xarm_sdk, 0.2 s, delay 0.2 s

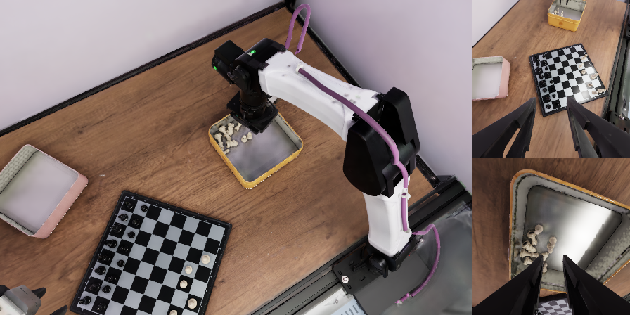R 412 -219 74, 0 0 -100, -94 -35 0, 28. L 258 272 204, 27 -61 -75, -91 -42 1, 43. Camera 152 -9 750, 29 -19 -94, -52 -86 2
right.set_servo_cartesian([412.1, -218.8, 74.3, 179.8, -0.1, -69.7])
right.set_gripper_position(275)
left.set_servo_cartesian([258.0, 272.2, 203.7, 178.9, -41.7, -64.2])
left.set_gripper_position(429)

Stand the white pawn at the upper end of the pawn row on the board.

right.set_servo_cartesian([410.8, -219.2, 56.1, 179.5, 0.0, -69.6])
right.set_gripper_position(281)
left.set_servo_cartesian([258.1, 272.4, 203.5, 178.7, -41.7, -64.2])
left.set_gripper_position(430)
